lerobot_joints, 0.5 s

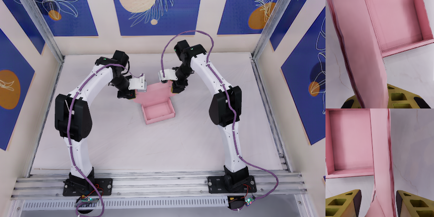R joints 23 133 130 -78 -22 -78, 427 -62 133, 0 41 -91, 97 20 10, 40. L joints -18 114 100 -65 20 71, 385 118 126, 6 -36 -93, -100 0 -6, 2. Camera -179 -11 955, 51 -1 -86, -2 -100 0
{"right_j1.pos": 22.6, "right_j2.pos": 132.6, "right_j3.pos": 130.5, "right_j4.pos": -78.1, "right_j5.pos": -21.6, "right_j6.pos": -77.9, "right_grip.pos": 42, "left_j1.pos": -18.3, "left_j2.pos": 114.0, "left_j3.pos": 100.3, "left_j4.pos": -65.4, "left_j5.pos": 19.7, "left_j6.pos": 71.0, "left_grip.pos": 2}

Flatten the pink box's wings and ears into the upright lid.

{"right_j1.pos": 22.4, "right_j2.pos": 134.1, "right_j3.pos": 133.2, "right_j4.pos": -80.6, "right_j5.pos": -21.5, "right_j6.pos": -81.1, "right_grip.pos": 29, "left_j1.pos": -18.3, "left_j2.pos": 114.0, "left_j3.pos": 100.3, "left_j4.pos": -65.4, "left_j5.pos": 19.7, "left_j6.pos": 71.0, "left_grip.pos": 0}
